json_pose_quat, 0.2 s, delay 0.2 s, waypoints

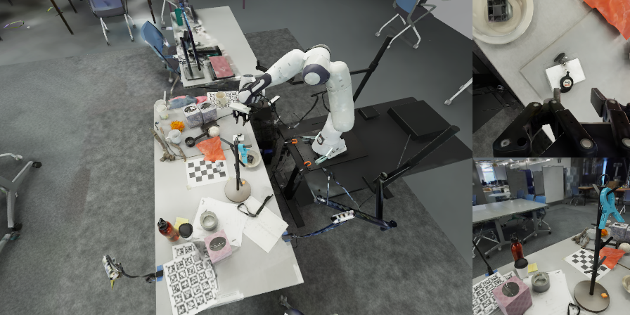R 486 -332 146, 18 21 -96, 75 -66 0, 46. Camera 811 676 1298, -15 -53 -83, -96 28 0
{"arm": {"position": [0.486, -0.332, 0.146], "rotation": [0.057, -0.901, -0.411, -0.126], "gripper": 0.046}}

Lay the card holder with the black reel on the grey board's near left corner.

{"arm": {"position": [0.486, -0.333, 0.146], "rotation": [0.057, -0.900, -0.414, -0.128]}}
